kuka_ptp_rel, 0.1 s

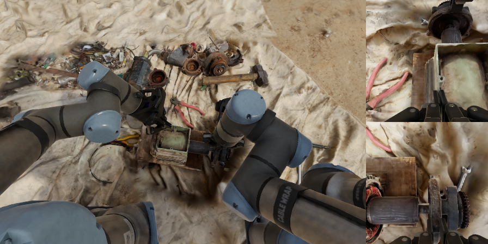R joints -38 -78 -148 -42 92 60, 275 -114 133, -1 5 -100, -13 -99 -5, 13. L joints -79 -88 -139 -55 60 111, 345 63 155, -8 -53 -84, -99 13 1, 4. Camera 72 0 853, 38 1 -93, 1 -100 -1

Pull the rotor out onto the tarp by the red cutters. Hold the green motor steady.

R: PTP_REL {A1 -1.07, A2 1.11, A3 -0.41, A4 -0.75, A5 0.04, A6 -1.07}
R: GRIP(0.0)
L: GRIP(0.0)
